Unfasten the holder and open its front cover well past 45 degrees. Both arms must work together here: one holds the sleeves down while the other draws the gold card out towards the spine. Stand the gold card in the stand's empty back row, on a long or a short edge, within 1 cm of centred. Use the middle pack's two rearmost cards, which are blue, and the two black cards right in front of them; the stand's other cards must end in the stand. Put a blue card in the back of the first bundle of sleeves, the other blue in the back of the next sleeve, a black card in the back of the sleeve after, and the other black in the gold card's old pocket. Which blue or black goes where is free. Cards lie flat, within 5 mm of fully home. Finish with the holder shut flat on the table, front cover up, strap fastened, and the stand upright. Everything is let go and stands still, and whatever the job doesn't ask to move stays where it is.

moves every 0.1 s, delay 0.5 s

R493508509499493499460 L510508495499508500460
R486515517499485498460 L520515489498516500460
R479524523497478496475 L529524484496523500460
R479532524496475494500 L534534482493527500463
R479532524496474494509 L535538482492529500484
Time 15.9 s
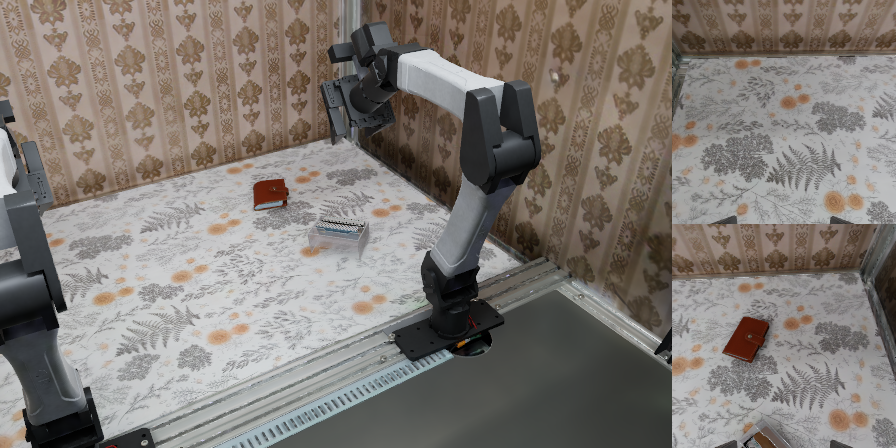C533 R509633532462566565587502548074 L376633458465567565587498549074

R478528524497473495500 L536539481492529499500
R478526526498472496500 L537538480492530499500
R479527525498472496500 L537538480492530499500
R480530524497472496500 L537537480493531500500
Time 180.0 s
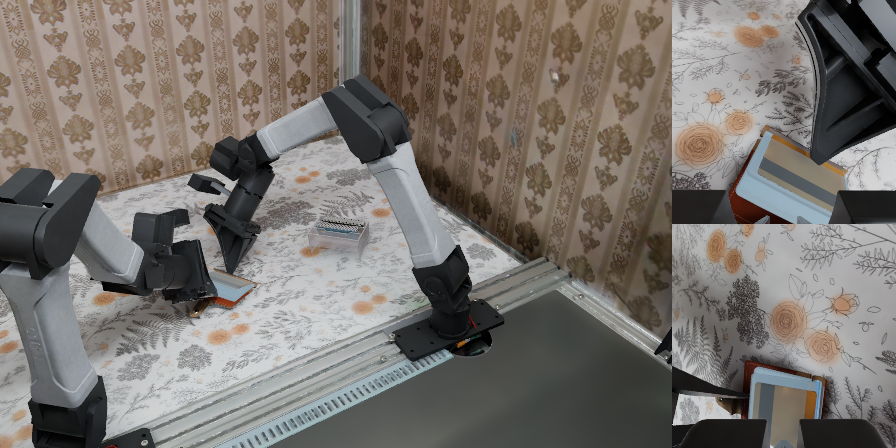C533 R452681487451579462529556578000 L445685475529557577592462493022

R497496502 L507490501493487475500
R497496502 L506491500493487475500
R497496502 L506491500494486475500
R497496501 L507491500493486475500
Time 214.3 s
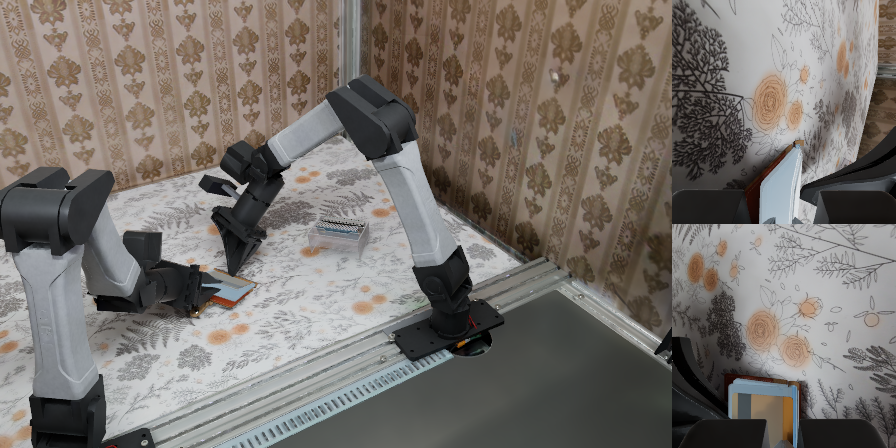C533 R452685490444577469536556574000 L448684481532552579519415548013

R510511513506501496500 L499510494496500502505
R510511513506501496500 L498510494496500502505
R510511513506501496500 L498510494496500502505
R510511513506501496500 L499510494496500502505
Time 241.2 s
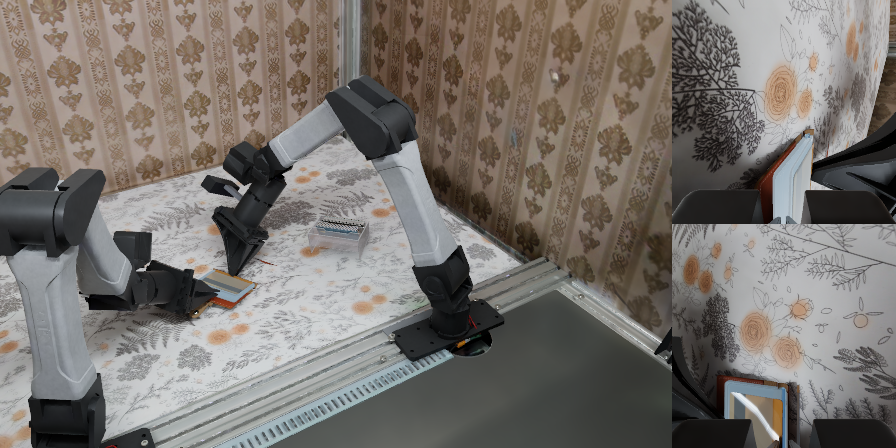C533 R453686491443576470536557574008 L447685477539554574524416549004

R506509504499501497500 L496507497
R505509503499501497500 L495507497
R505508502499501497500 L495507497
R504508501500501497500 L495507497
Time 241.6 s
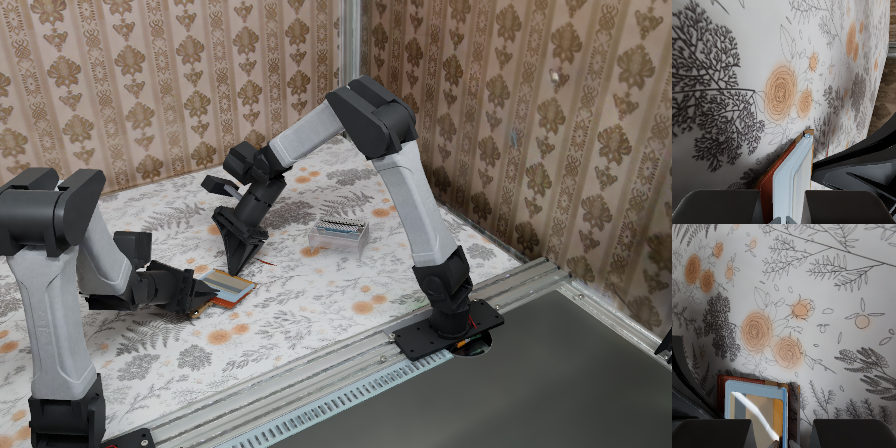C533 R453686491443576469536557574008 L447685477539554574524416549004

R503507501500500497500 L496507497
R503507501500500497500 L496507497
R503506501 L495507497
R502506501 L495507497
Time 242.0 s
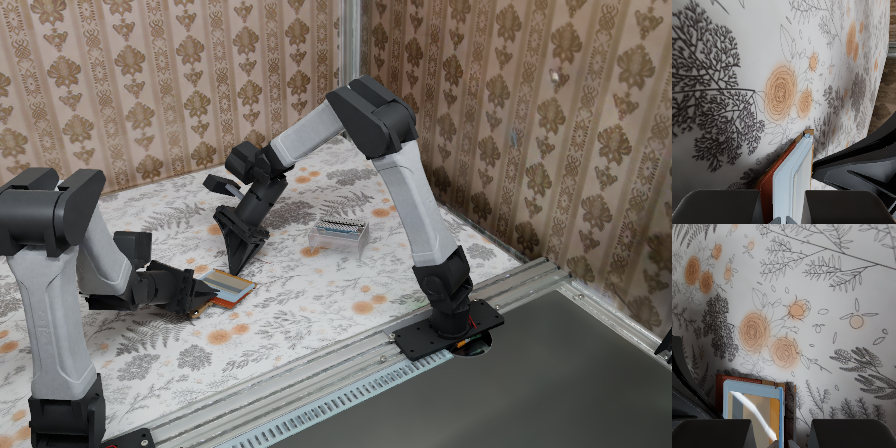C533 R453686492442576469535558574008 L447685477539554574524416549004

R502506501 L495507497
R502506501 L495507497
R502506501 L495507497
R502506501 L495507497
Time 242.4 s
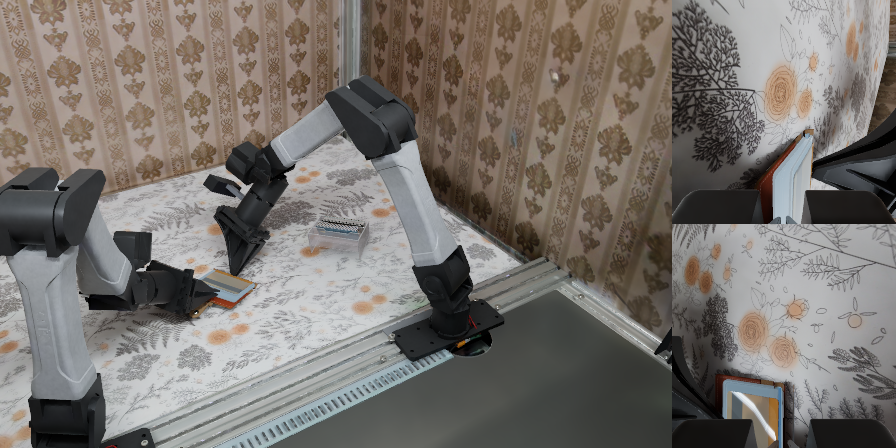C533 R453686492442575468536558573007 L447685477539554574524416549004

R502506501 L496507497
R502506501 L496507497
R502506501 L495507497
R502506501 L495507497
R502503501 L495507497
R501501500 L495507497
R500499500 L495507497
R499497500 L496507497
R499496500504500497500 L496507497
R497495500507500496500 L496507497
R496494500510500496500 L495507497
R495493501512501496500 L495507497
R496492500513501495500 L495507497
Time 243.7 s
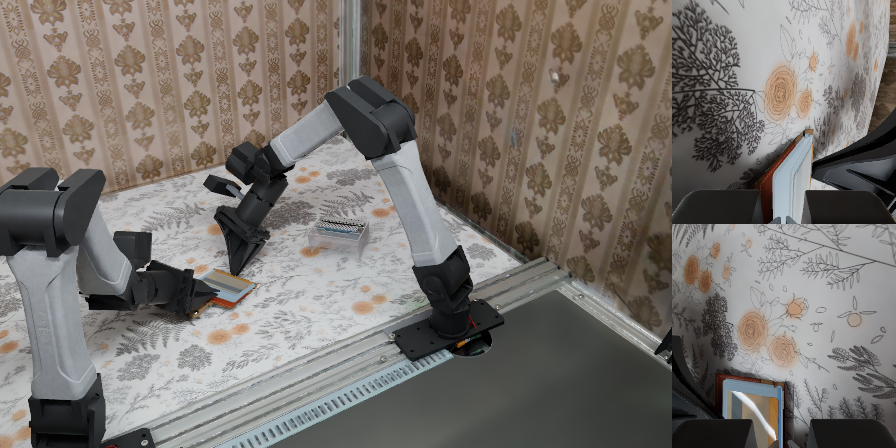C533 R453686492443576468536558573007 L447685477539554574524416549004

R496491500514501495500 L495507497
R495492500511501497500 L495507497
R495492499508501498500 L496507497
R495493498506501500500 L496507497
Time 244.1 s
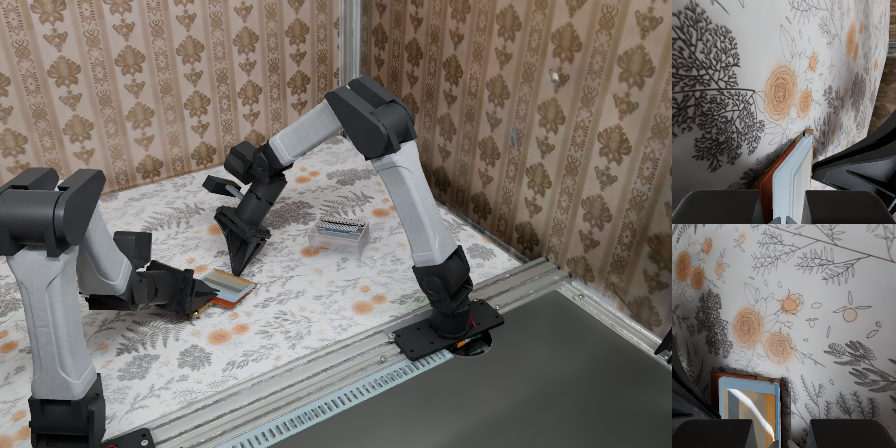C533 R454686492446578470539555574007 L447685477539554574524416549004

R494494498505500500500 L495507497
R495494497505500500500 L495507497
R494493497505500500500 L495507497
R495493497505500500500 L495507497
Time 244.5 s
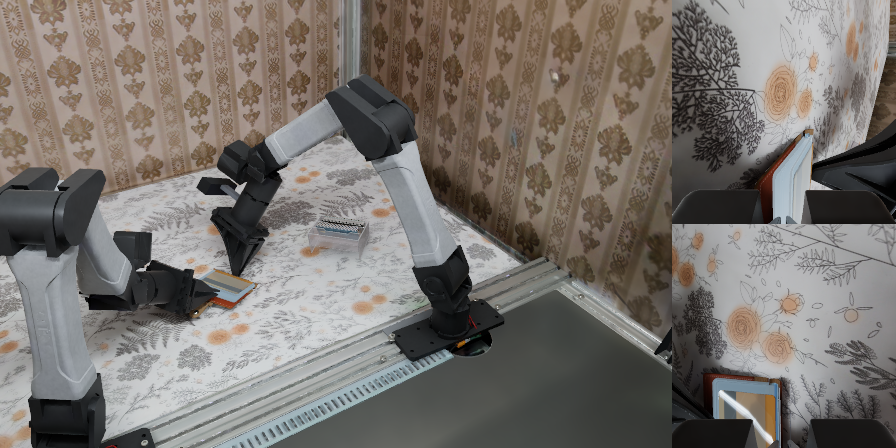C533 R454686492450583476541547578007 L447685477539554574524416549004

R495494497505500501500 L495507497
R494494498505500501500 L496507497
R495494497504500501500 L496507497
R495494497504500501500 L495507497
R495494497504500501500 L495507497
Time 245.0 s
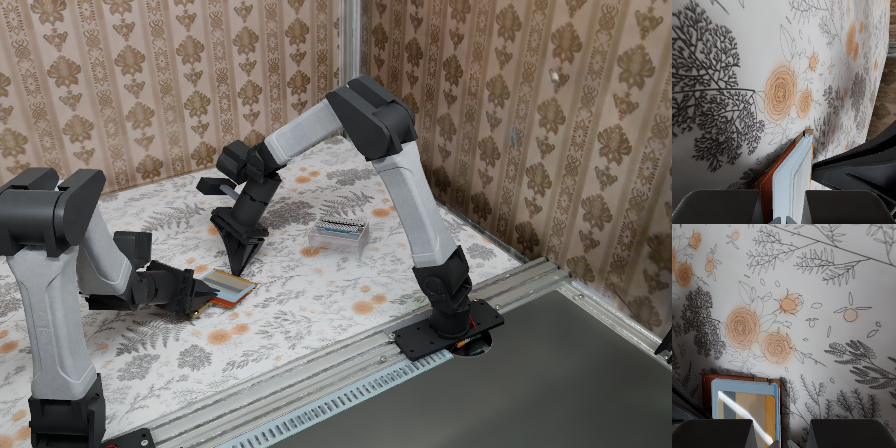C533 R454686492450584477541546578007 L447685477539554574524416549004

R495494497504500501500 L495507497
R495494497504500501500 L495507497
R495494497504500501500 L495507497
R495494497504500501500 L495507497
R495494497504500501500 L495507497
R495494497504500501500 L496507497
R495494497504500501500 L496507497
R495494499504500501500 L495507497
R496494500504500501500 L495507497
R497494502504500501500 L495507497
R498495503504500501500 L496507497
R499495503504500501500 L496507497
R499495503504499501500 L495507497
R499493503504499501500 L495507497
R498492503504499501500 L495507497
R498490503504499501500 L495507497
R498488504504499501500 L495507497
R497488504505500501500 L495507497
R496488504504500502500 L496507497
R495488504504500502500 L496507497
R496488503504500502500 L495507497
R495488504504500502500 L495507497
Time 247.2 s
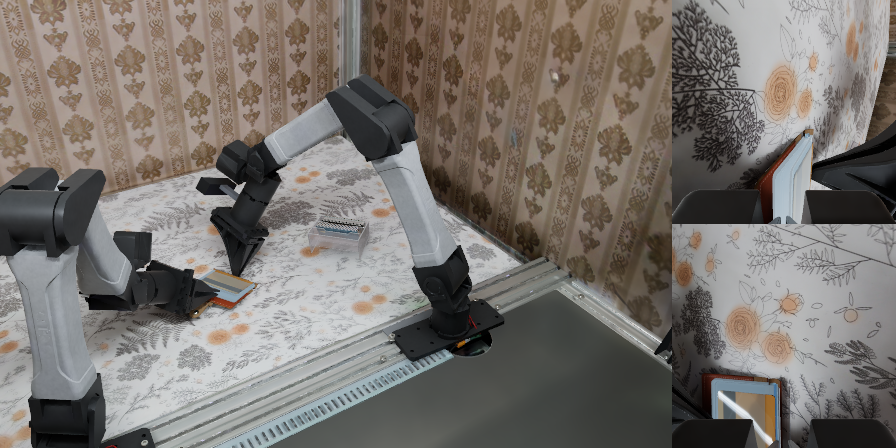C533 R454686492450584477541546579007 L447685477539554574524416549004

R495488504504500502500 L495507497
R495488504504500502500 L495507497
R495489502503500503500 L495507497
R494489502503500503500 L496507497
R494489501502500503500 L496507497
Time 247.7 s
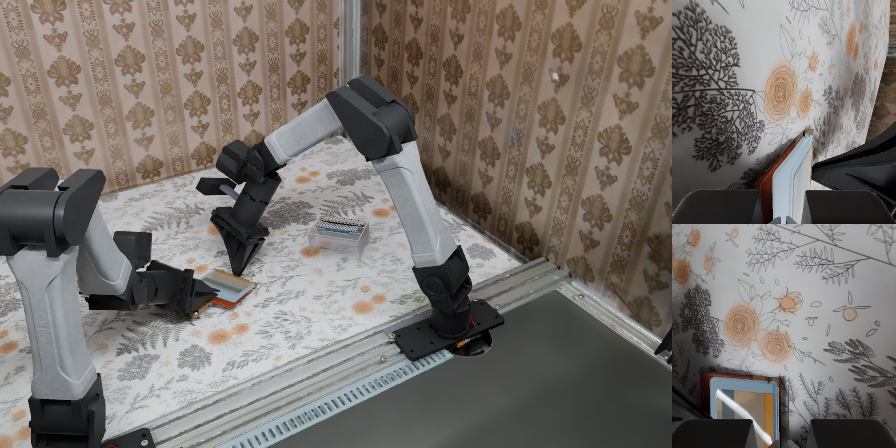C533 R455686492451584477541545579007 L447685477539554574524416549004

R494490499501499504500 L495507497
R494490498499499504500 L495507497
R494491497498499504500 L495507497
R494493497498499503500 L496507497
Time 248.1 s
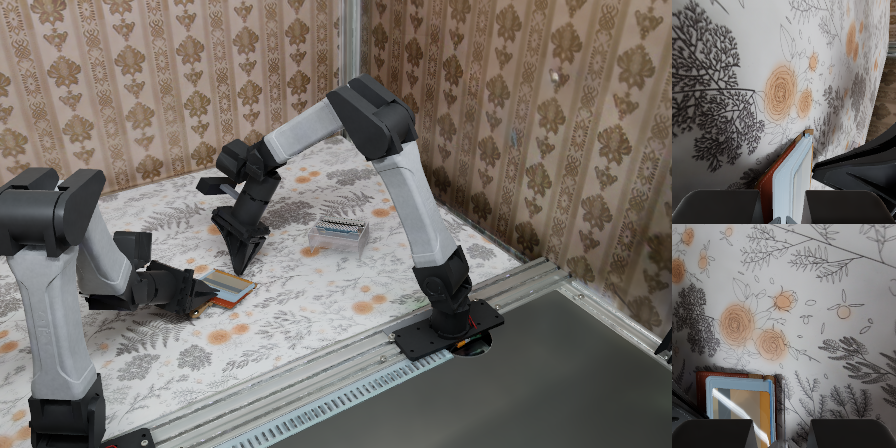C533 R455686493452586479543543580007 L447685477539554574524416549004

R495494497498499503500 L495507497
R496495497498499503500 L495507497
R497497497 L495507497
R498499498 L496507497
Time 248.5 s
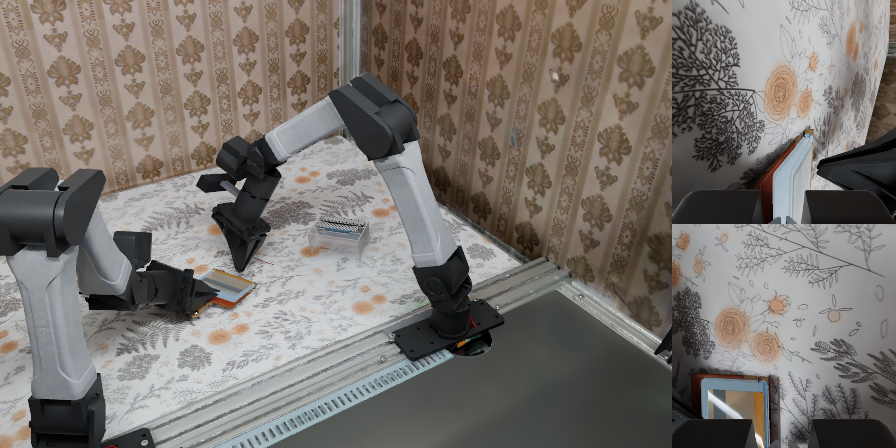C533 R456685494453586483543540581007 L447685477539554574524416549004

L496507497
L495507497
L495507497
L495507497
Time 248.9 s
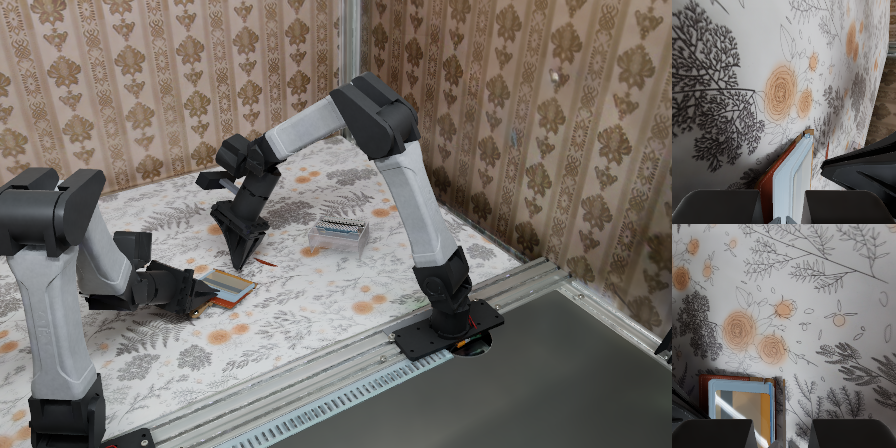C533 R455684494451585481542542581007 L447685477539554574524416549004

L495507497
R499501498 L495507497
R498501496 L495507497
R498502495 L496507497
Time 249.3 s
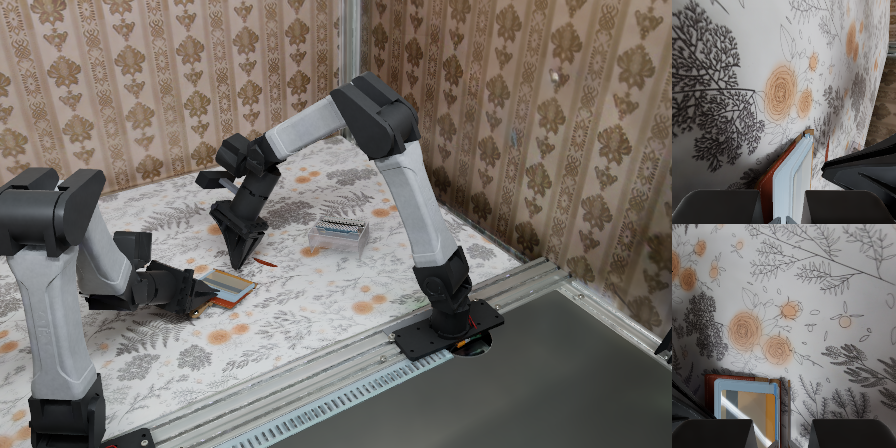C533 R454684493450584480541543581007 L447685477539554574524416549004

R498502494 L496507497
R499503493 L495507497
R500505494 L495507497
R501506495 L495507497
R503507494 L495507497
R504508494499501497500 L495507497
R505508494499501497500 L496507497
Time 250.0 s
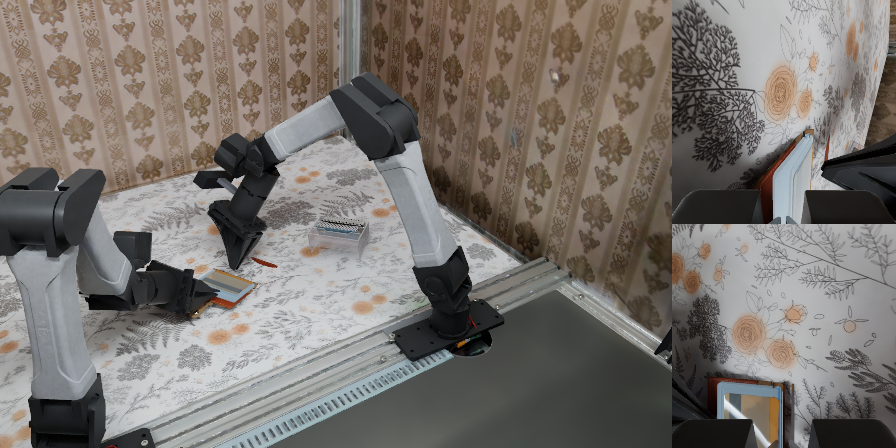C533 R453683493449584481540543581007 L447685477539554574524416549004

R506508495499501496500 L496507497
R506508495499501496500 L495507497
R506508495499501496500 L495507497
R506508495499501496500 L495507497
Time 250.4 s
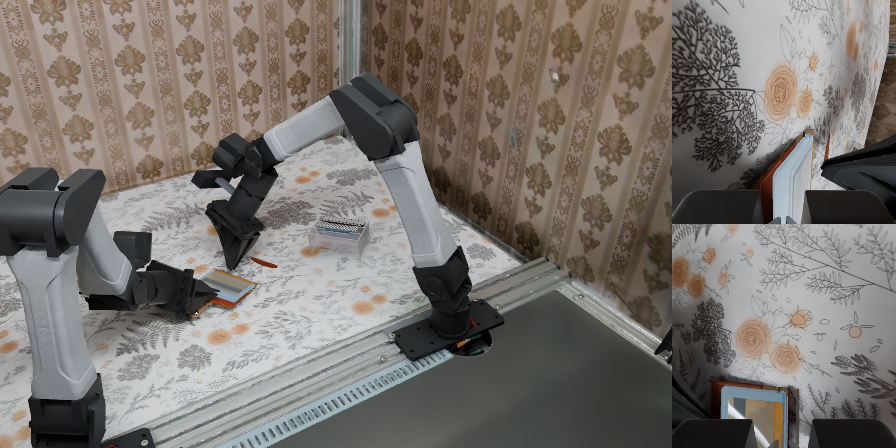C533 R452683493448583481539543581007 L447685477539554574524416549004

R506508496499501496500 L496507497
R507508497499501497500 L496507497
R507508498499501497500 L495507497
R505506498 L495507497
R501502500 L495507497
L495507497
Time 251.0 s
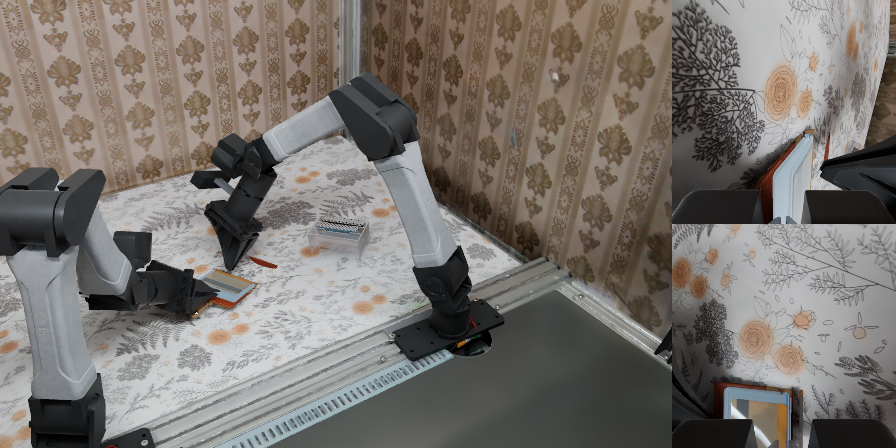C533 R451683492448583481540543581007 L447685477539554574524416549004

L495507497
L495507497
L496507497
R500502499 L496507497
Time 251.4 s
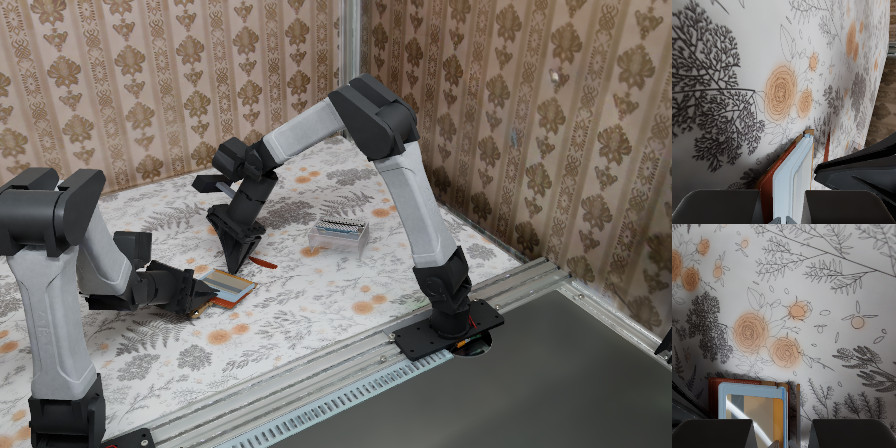C533 R453685491450584481541543580007 L447685477539554574524416549004

R499502498 L495507497
R499503498 L495507497
R500504498 L495507497
R500504499 L495507497
R500505500 L495507497
R500504500 L496507497
R500505500 L496507497
R499505500 L496507497
R499503501 L495507497
R498503501 L495507497
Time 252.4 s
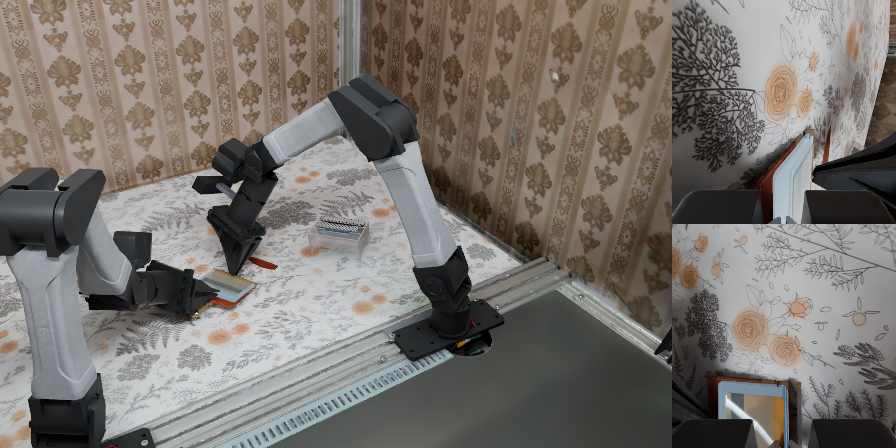C533 R453685491450585481542543580007 L447685477539554574524416549004

R499503501 L495507497
R499503501 L495507497
R499503500 L495507497
R500503500 L495507497
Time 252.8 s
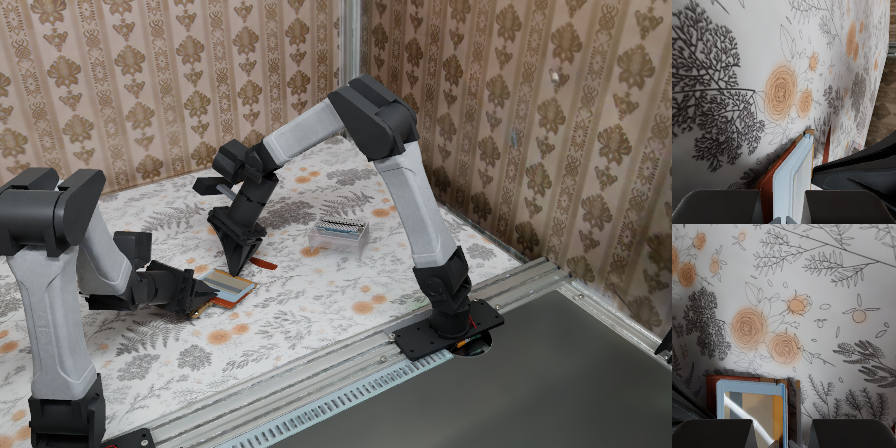C533 R453685490451585480542543580007 L447685477539554574524416549004

R500503500 L496507497
R500503500 L496507497
R500502500 L495507497
R500502500 L495507497
R500502500 L495507497
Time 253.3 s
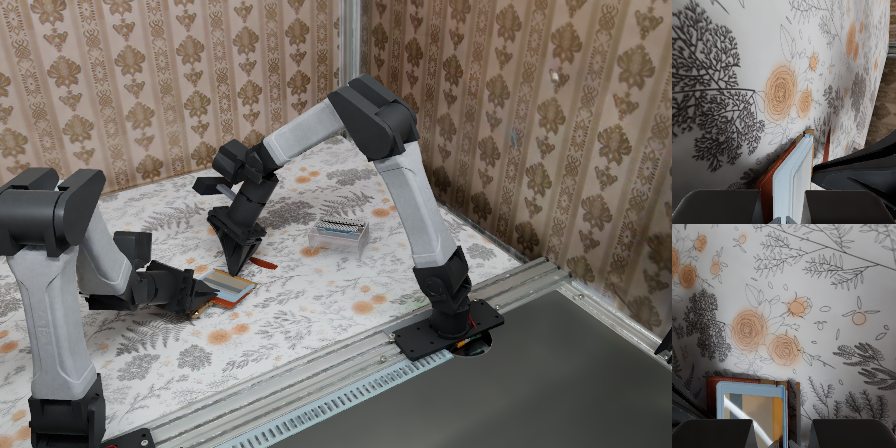C533 R453685491450584481542543580007 L447685477539554574524416549004

R500502500 L495507497
R500502500 L495507497
R500502500 L495507497
R500502500 L495507497
R501503500 L495507497
R502505500 L496507497
R502505499 L496507497
R503506499 L495507497
R504508499 L495507497
R505508499 L495507497
R505509499 L495507497
R506510499 L495507497
R506510500 L496507497
R506510501 L496507497
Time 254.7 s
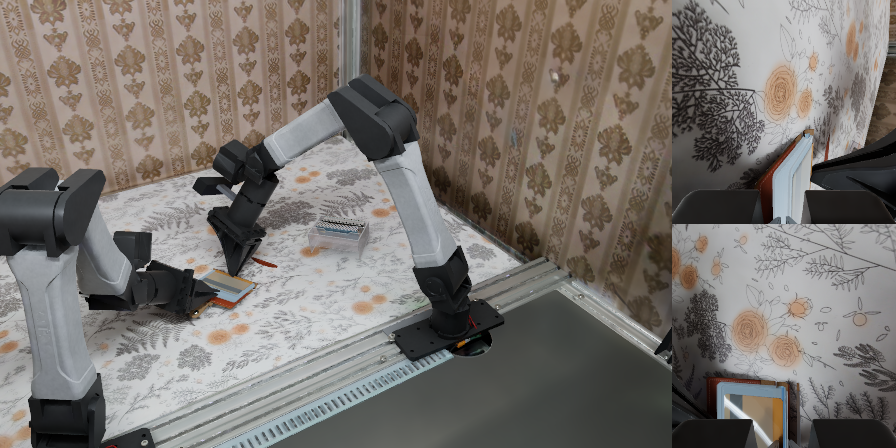C533 R453686491449584480541544580007 L447685477539554574524416549004

R507510502501500497500 L495507497
R507510503501500497500 L495507497
R507511504501500497500 L495507497
R507511505501500497500 L495507497
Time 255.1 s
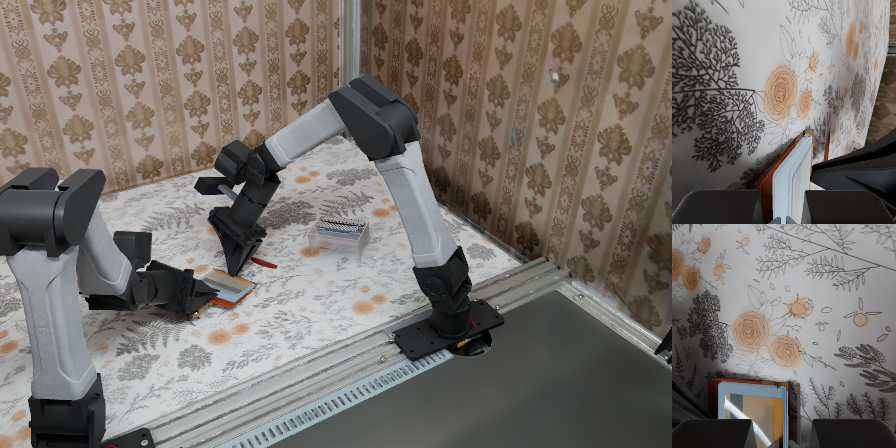C533 R453686491448583480540545580008 L447685477539554574524416549004

R507511504501500497500 L495507497
R507511503501499497500 L495507497
R507511503501499497500 L495507497
R507511503501499497500 L496507497
R507511503501499497500 L496507497
R507511503501499497500 L495507497
R507511502501500497500 L495507497
R507511502501500497500 L495507497
R507511503501500497500 L495507497
R507511503501500496500 L495507497
R507511503501500496500 L496507497
R507511504501500496500 L496507497
R507511504501500496500 L495507497
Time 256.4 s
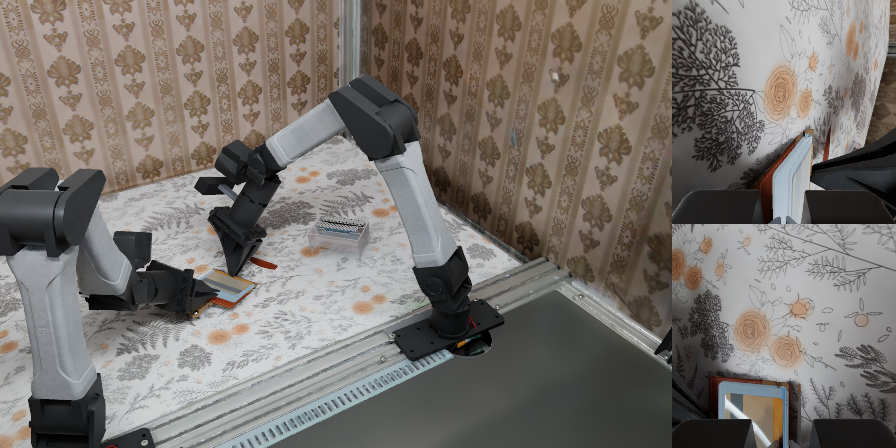C533 R453686491447583479540545580008 L447685477539554574524416549004

R507511504501500496500 L495507497
R507511503501500496500 L495507497
R507511504501500496500 L495507497
R508511506501500496500 L495507497
R508511507501500496500 L495507497
R508511507501500496500 L495507497
R508511508502500496500 L495507497
R508511509502500496500 L495507497
R509511510502500496500 L495507497
R509511511502500496500 L496507497
R509511511502500496500 L496507497
R509511511502500496500 L495507497
R509511510502500496500 L495507497
R509511511503500496500 L495507497
R509511511503500495500 L495507497
R509511510503501495500 L495507497
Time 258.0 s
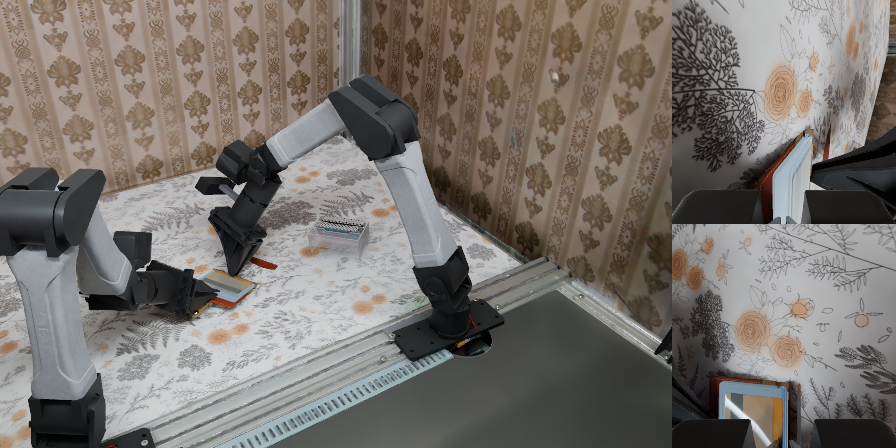C533 R453686491447582478539546579008 L447685477539554574524416549004

R509511511503501495500 L496507497
R509511511503501495500 L496507497
R509511511503501495500 L495507497
R509511511503501495500 L495507497
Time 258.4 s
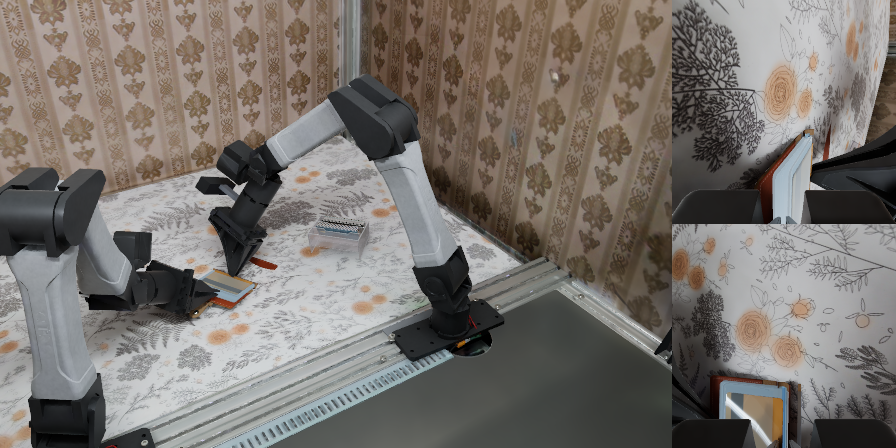C533 R453686491447582478538547579008 L447685477539554574524416549004

R509511511503501495500 L495507497
R509511511503501495500 L495507497
R509511511503501495500 L495507497
R509511511503501495500 L495507497
R509511511503501495500 L495507497
R509511511503501495500 L496507497499499502515
R509511511503501495500 L496506497499499502515
R509511511503501495500 L495507497498498502511
R509511510503501495500 L493509497497498503500
R509511510503501495500 L493508498497498503506
R509511510503501495500 L494507498497498503506
R509511510503501495500 L494507499497498503506
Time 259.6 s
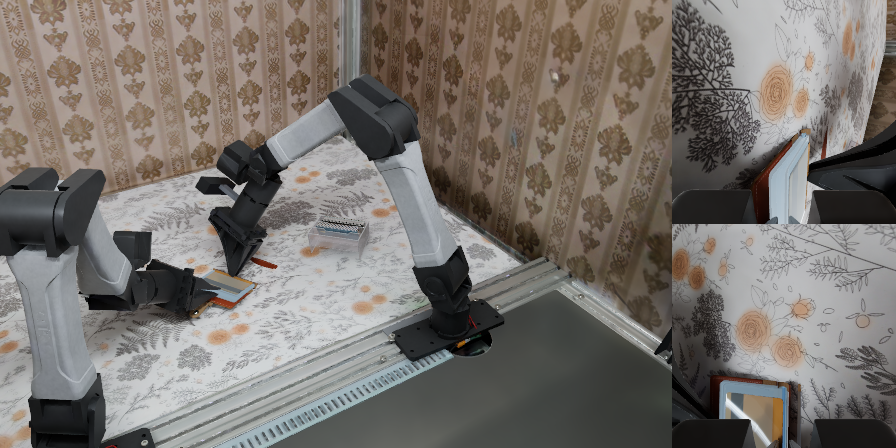C533 R453686491447581478538547579008 L448684477540553575524415547012

R509511510503501495500 L494506499497498503506
R509511510503501495500 L494506499497498503506
R509511510503501495500 L494506499498498503506
R509511510503501495500 L494506499498498503506
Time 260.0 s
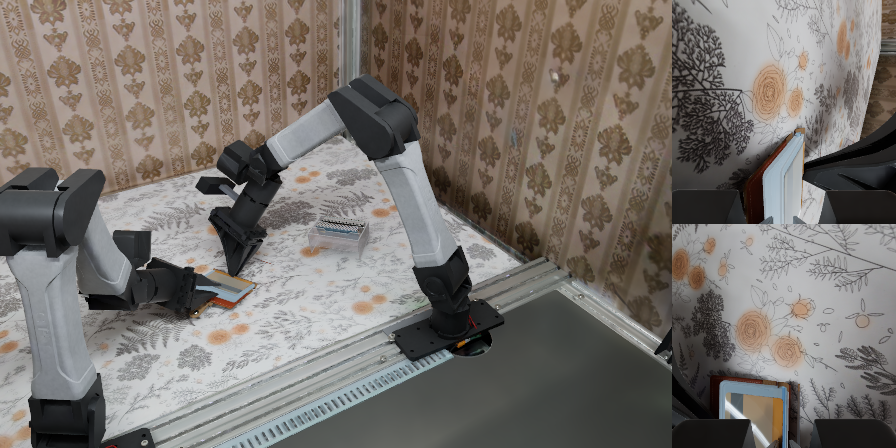C533 R453686491447581478538547579008 L448683477541552575524415547016

R509511511503501495500 L494506499498498503506
R509511510503501495500 L494506499498498503506
R509511510503501495500 L494506499498498503506
R509511510503501495500 L494506499498498503505
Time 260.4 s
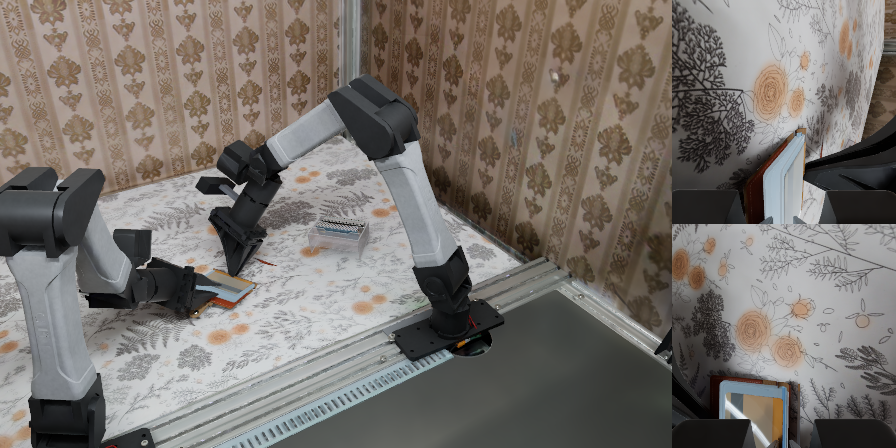C533 R453686491447581478538547579008 L448683477540553574524415547016

R509511510503501495500 L494506499498498503505
R509511510503501495500 L494506499498498503505
R509511510503501495500 L494506499498498503505
R509511510503501495500 L494506499498498503505
R509511510503501495500 L494506499498498503505
R509511510503501495500 L494506499498498503505
R509511510503501495500 L494506499498498503505
R509511510503501495500 L494506499498498503505
R509511510503501495500 L494506499498498503505
R509511510503501495500 L494506499498498503505
R509510511503501495500 L494506499498498503505
R509509512503501495500 L494506499498498503505
R509508513503501495500 L494506499498498503505
R508508513503501495500 L494506499498498503505
R508507514503501495500 L494506499498498503505
R508506515503501496500 L494506499498498503505
R508506515503501496500 L494506499498498503505
R508506515504501496500 L494506499498498503505
R508506515504501496500 L494506499498498503505
R508506515504501496500 L494506499498498503505
R508506515504501496500 L494506499498498503505
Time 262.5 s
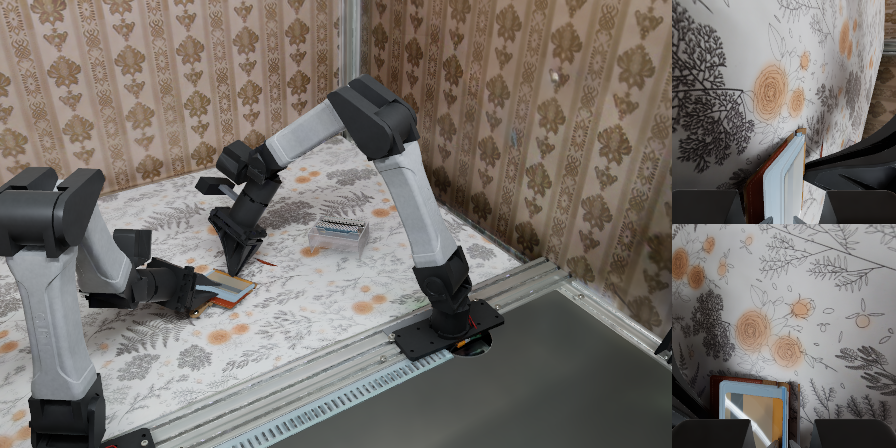C533 R453686491447582477538547579008 L448683477540553574524415548016

R508506514504502496500 L494506499498498503505
R507506512504502497500 L494506499498498503505
R505504508503501497500 L494506499498498503505
R504503506503501498500 L494506499498498503505
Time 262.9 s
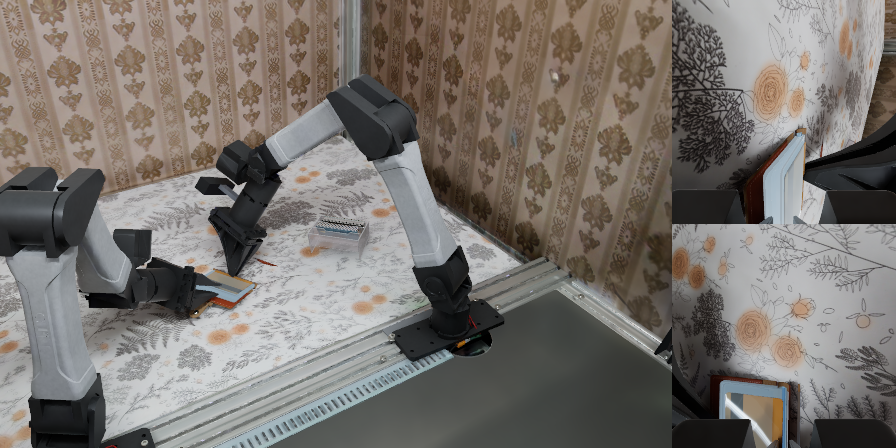C533 R453686491447582476538548579009 L448683477540553574524415548016

R503503506503501498500 L494506499498498503505
R504503505503501498500 L494506499498498503505
R503503505503501498500 L494506499498498503505
R503503505503502498500 L494506499498498503505
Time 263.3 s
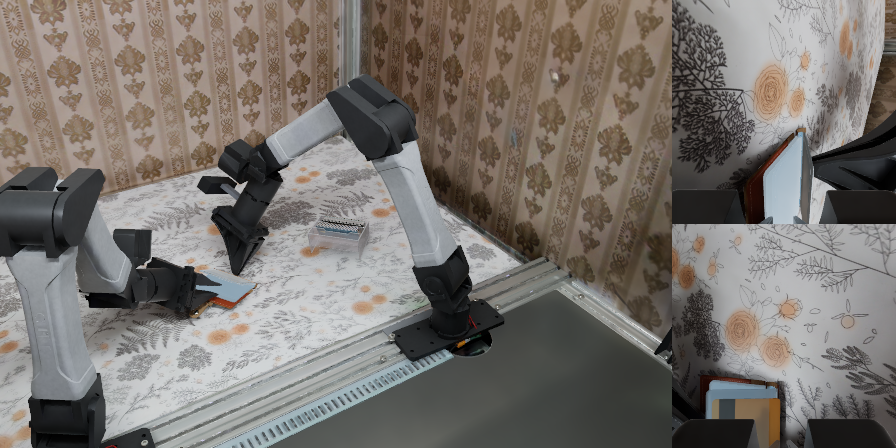C533 R454686493448583477539546580006 L448683477540553574524415548016

R503503505502502498500 L494506499498498503505
R504503505502502498500 L494506499499498503505
R503503505503502498500 L494506499499498503505
R503503505503502498500 L494506499498498503505
R503503505502502498500 L494506499498498503505
R503502504502502498500 L494503499498498503505
R502500503503502498500 L494499500499498503505
R501498502503502498500 L495496500499498503505
R500497500502502498500 L495493501500498502505
R500494501502502498500 L495489502501498502525
R500491501502501498500 L495486502502498502524
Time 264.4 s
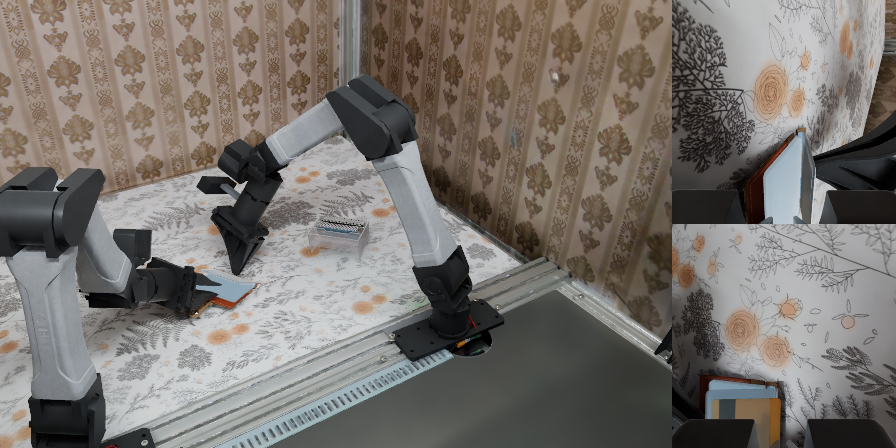C533 R454686493448583477539546580006 L448683477540554574524416548016

R500488501 L495489503502498502513
R498485500 L495493503
R495485498500500503500 L497491505
R493485497499500504500 L497490506
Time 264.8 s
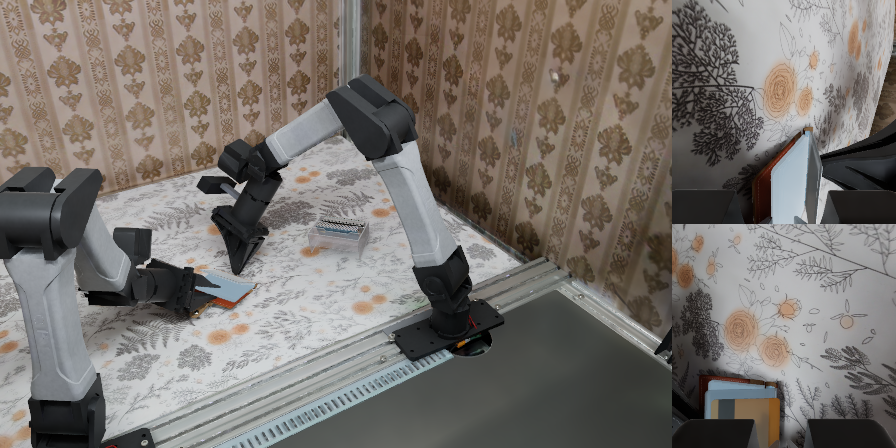C533 R454686493449583478539545580006 L448683476540556573524417550023

R492485496498500505500 L498490509502499501500
R492485496498500505500 L500490512503499501500
R492485496498500505500 L501490514503499501500
R492485496498500505500 L502491515503499501500
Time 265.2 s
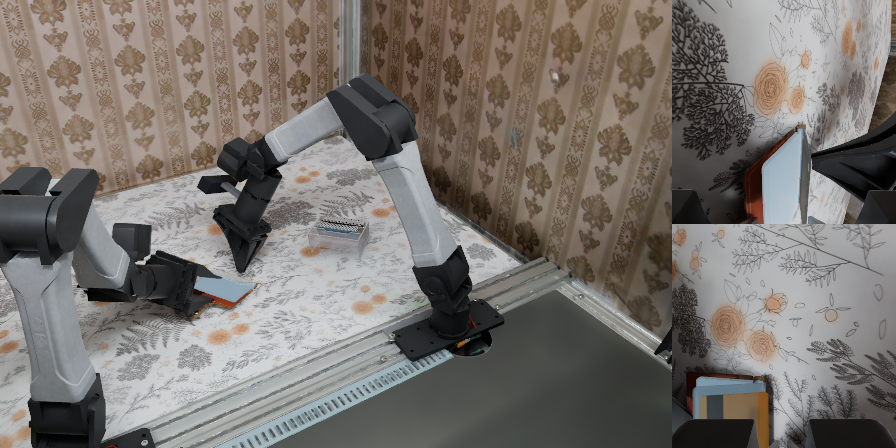C533 R456686495453586481542541581006 L448682476539556573525417551039

R492485496498500505500 L501492514504499501492
R492486496498500505500 L501494513504499501492
R493487496499500504500 L500495512505499501490
R493487496499500504500 L500493512505499501500
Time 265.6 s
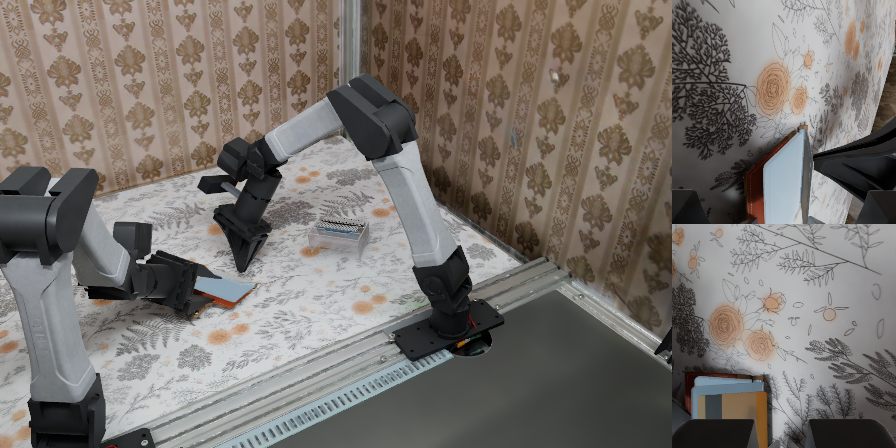C533 R456686495454587481542540581006 L448682476539558572525418552039

R493487496499500504500 L499495510505499501489
R494489496499500504500 L498495509506499501494
R495491496499499503500 L498494509505499501500
R497495497 L498490510505499500500
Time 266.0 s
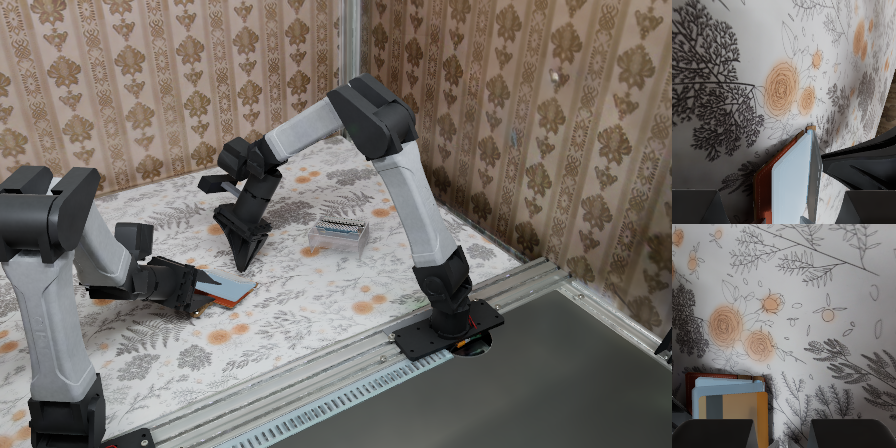C533 R456686495454587481542540581007 L448684476539559571525420554026

R498498497 L498490510505499501500
R500500498 L498491510505499501500
L498491510505499501500
L498491510505499501500
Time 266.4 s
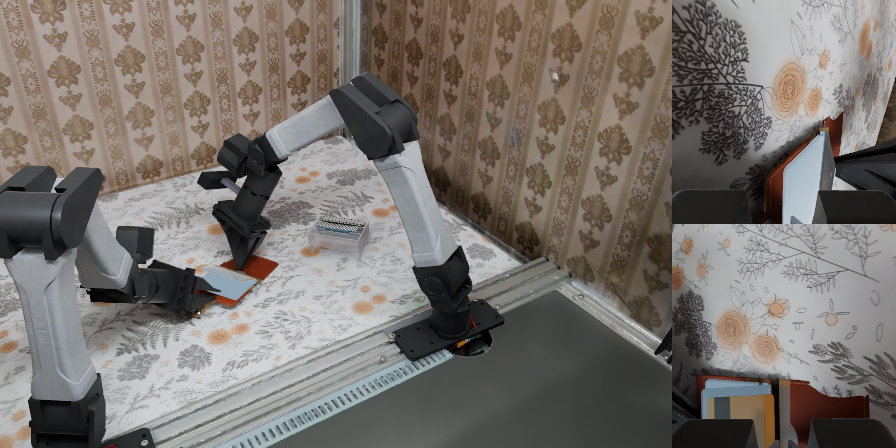C533 R455684495451585481542542581007 L448685476539559571525420554012

L498491510505499501500
L498491510505499501500
L498491510505499501500
L498491510505499501500
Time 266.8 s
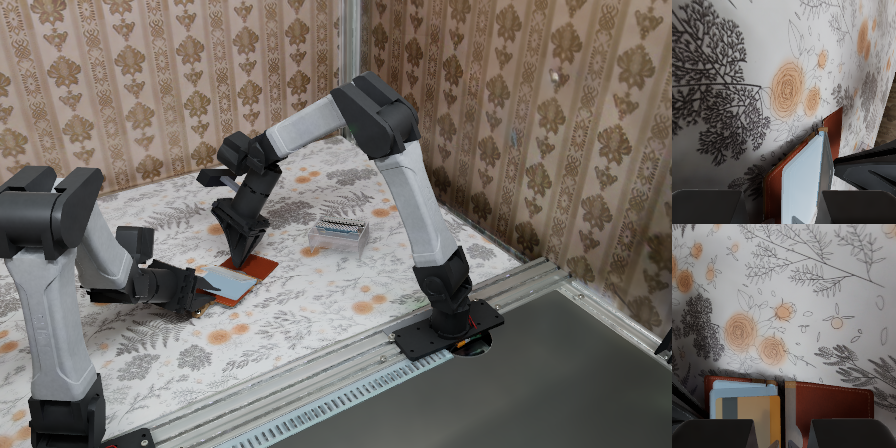C533 R455683495450585481541543580007 L448685476539559571525419553013

L498491510505499501500
L498491510505499501500
L498491510505499501500
L498491510505499501500
L498491510505499501500
L497492506505499501500
L495493503505499501500
L493494500504499501500
L492495497504499501500
L493492497503499501500
L494489497
L494485499
L495481501504499500500
L495481504505499500528
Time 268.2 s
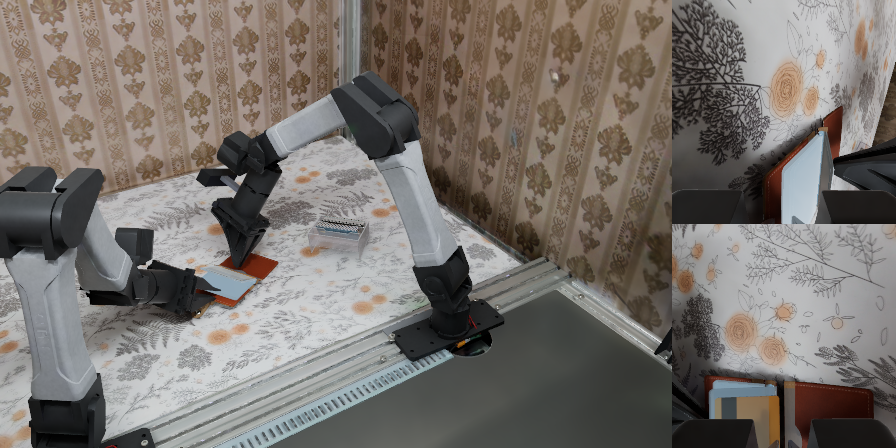C533 R455683495450585481541543580007 L448685476539558572525418552013

L496480507505499500528
L496483507504499500516
L496487508503499501500
L496485509503499501500
